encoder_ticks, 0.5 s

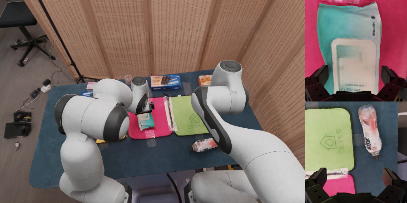R joints 0 -41 1 -153 0 111 46, 326 -244 302, -1 0 -100, -100 -1 1, 85. L joints -21 16 1 -138 -1 153 106, 469 84 51, 0 0 -100, -18 98 0, 80. Camera -92 11 1101, 52 1 -85, -1 -100 -2
2054,1579,2055,305,2050,3315,2566,85,1814,2229,2061,481,2041,3794,3250,80

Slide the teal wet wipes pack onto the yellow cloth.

2054,1579,2055,305,2050,3315,2566,85,1815,2238,2060,481,2038,3804,3250,80
